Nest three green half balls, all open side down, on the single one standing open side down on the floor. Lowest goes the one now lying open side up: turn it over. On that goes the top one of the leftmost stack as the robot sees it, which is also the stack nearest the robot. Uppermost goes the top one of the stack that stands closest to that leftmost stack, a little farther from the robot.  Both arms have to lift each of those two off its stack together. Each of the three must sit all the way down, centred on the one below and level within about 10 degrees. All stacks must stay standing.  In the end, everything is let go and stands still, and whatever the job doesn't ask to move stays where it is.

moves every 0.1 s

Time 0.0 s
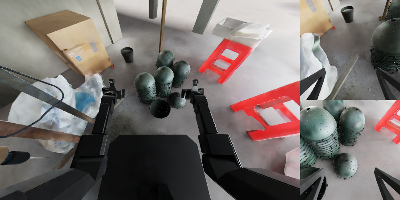C560 R577633347512556582599486496099e579606231 L436630349490552585599516501099e430606231

B503496493
R502499501 L498502499 B506492488
R502499501 L498501499 B508488483
L498501500 B510485480
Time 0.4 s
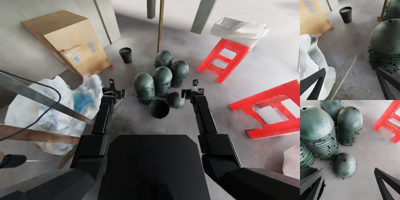C560 R579632354511556582599486497099e583606237 L439629354490552585599516502099e434606236

B511484480
L499501500 B512484480
L499501499 B512484480
B512484480
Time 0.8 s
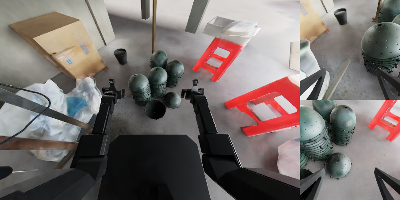C560 R581635347512556582599486495099e583609230 L441632349491552585599516501099e434609231

B512484480
B512484480
B511484479
B511484479
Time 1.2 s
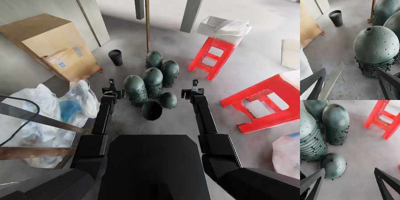C559 R577631353512556582599486496099e580604236 L437628355491552585599516501099e431604237

B511484479
B512484480
B512484480
B512484480
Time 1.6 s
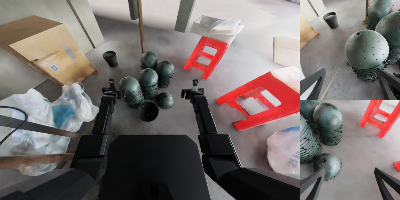C560 R577635348511556582599486497099e581609231 L437632348489552585599516502099e432609229

B512483480
B512483480
B512483480
B512484480
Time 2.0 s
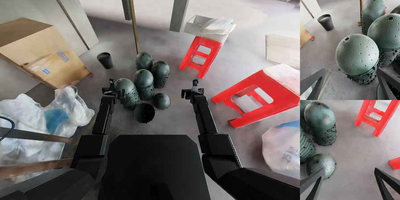C560 R577632349512556582599486495099e580605232 L437629351491552585599516501099e431605233

B512484480
B512484480
B512484480
B509488485
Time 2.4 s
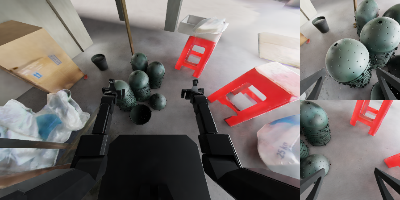C560 R580634347511556582599486496099e582608230 L439631348490552585599516501099e433608230

B506492491
B503495496
hold
hold
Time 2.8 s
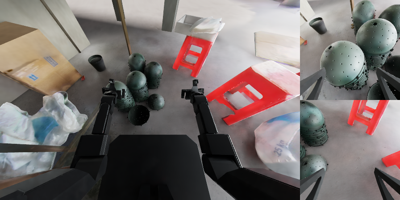C560 R576633349511556582599486497099e579607232 L435630349490552585599516502099e430607231

hold
hold
R493504498504495495460 L501502495503504506460
R486507497507489490460 L502505489506508512460
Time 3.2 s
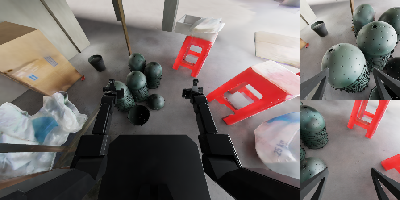C560 R575631350511552585599484497085e579607232 L435629350489549587598518502086e430607231

R483515492506487487460 L501511482505510516460
R485522488505487486460 L500513480504511516460
R485521489505487487460 L501509483505511516460
R485518491505486487467 L500509484506510516466
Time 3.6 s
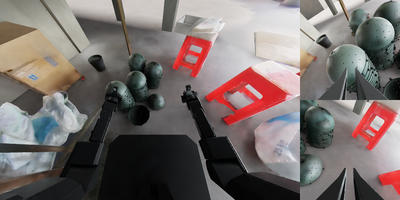C560 R568634349503539592594466511014e583606229 L436631345492538592591540491015e424605224

R485517491505486486486 L501511482505510515485
R486518491505487486500 L500513482504510516500
R484520490505487487500 L499514482505510516500
R484520490506487487500 L500515482504510515500
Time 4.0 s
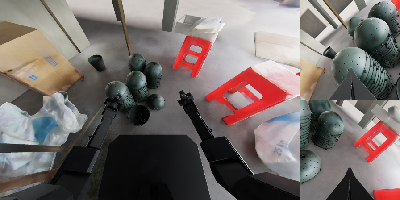C560 R560638347490527596581446524000e587604230 L438632339500525597577562484000e419603219

R486520490506487487500 L500517481503510516500
R486520490505487486500 L500515482504511516500
R487519491505487486500 L499515483505510516500
R486517493506487487500 L498516483505510516500
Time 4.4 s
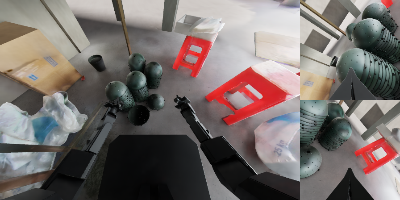C560 R553643343476519595564430530000e588604231 L439635334509515598559579482000e414600217

R487516494507488486500 L499519482503510515500
R487514496507488486500 L498519482503510516500
R486514497507487487500 L498518483504510516500
R487515496507487487500 L498519483504510516500
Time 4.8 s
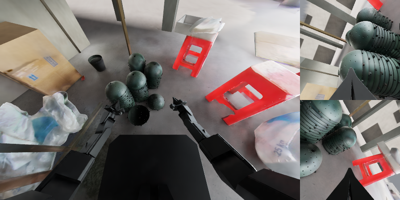C560 R546647341462512592545416530000e589603235 L440638329520509598539591484000e411599216

R488516496506487486500 L498521483504509516500
R487515495506487486500 L497522484504509516500
R488514496507487486500 L497522485504510516500
R488514496507488486500 L496521487504510516500
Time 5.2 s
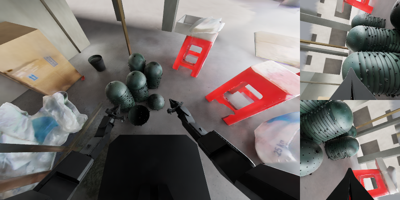C560 R540650340450510586526407526000e588603240 L442643323531505595519597489000e410598217

R488515496507488486500 L494521489504509516500
R486515495507487487500 L495519493505509516500
R485516496507487487500 L495519495505509516500
R485515496507487487500 L494521495505510517500
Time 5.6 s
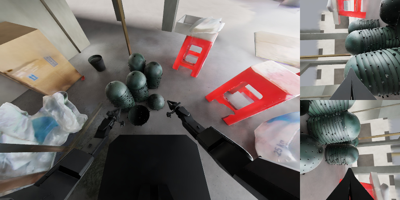C560 R536654338437510577504401516000e588601246 L442648319542504591497600497000e409598221

R481515496507487487500 L493521496505510517500
R478514495507487488500 L491522497504509516500
R479514495507487488500 L491522498505509516500
R480514495507487487500 L491523499505508517500
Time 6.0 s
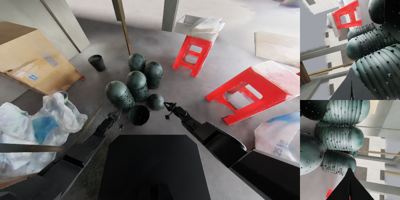C560 R528659335425515564482402501000e584599256 L443655318557506582473595512000e409598231

R482514496507488487500 L491524502504507516500
R481513496507487488500 L494522501504508515500
R481513496507487488500 L493522502504508515500
R481513497507487487500 L494522502504508515500
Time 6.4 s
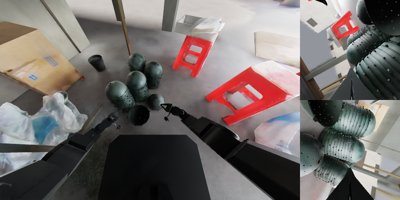C560 R521664333417522552466407484000e580597264 L441661317566511574455585528000e410595245

R482509496507487487500 L495519503504507515500
R489509498504493492500 L496515503501503509500
R488505498505492493500e503502506 L499512499502506509500e497497516
R491510498502494494500e499503506 L499514499501504507500
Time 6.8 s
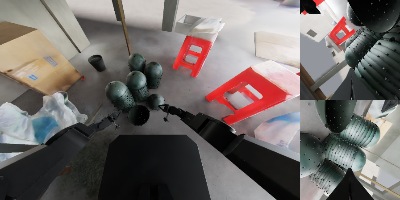C560 R516667331415529543457414474000e578595270 L441665319568516571446576535000e411591259

R485502497506490495500 L505510497504510508500
R496510500504494494500 L496516500501505508500
R493510500505492492500e503504507 L499512503503508510500e496501509
R493507499504494495500 L499512500503504507500
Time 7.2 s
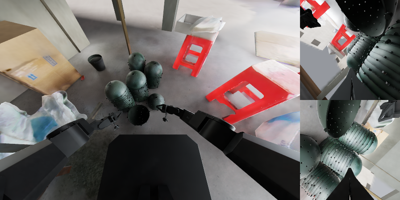C560 R513667328413534537453419464000e577593270 L441668317572522566440568542000e413589264

R492509499506492493500 L502511498505508508500
R490511500508490490500 L499515500506510513500e517499526
R489515500508487487500e493497518 L500519501505513517500e510500521
R482514497509485488500 L505520501506513515500
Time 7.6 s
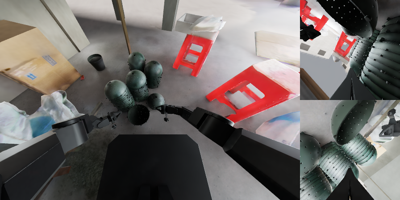C560 R512671328415545527448432448000e577591276 L440671318574530561434553554000e418587270

R480518501505493494500e470499522 L507517499504509509500e509507509
R486510501504496499500e484502515 L507512500501505503500e511510508
R495514500500497496500 L504511502
R496510505500503501500e499509503 L504512503
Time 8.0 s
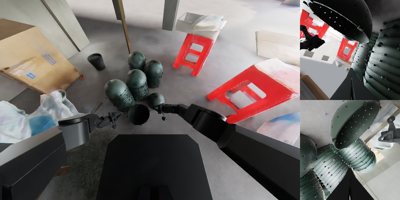C560 R507672328415547523449437442000e571589280 L441673317575532557435548559000e421587272

R496510498e504510502 L501513503
R498523492499497495500 L500517504501502504500e495511500
R497513494501497499500 L501513503e489510498
R498513496e502512501 L500510501
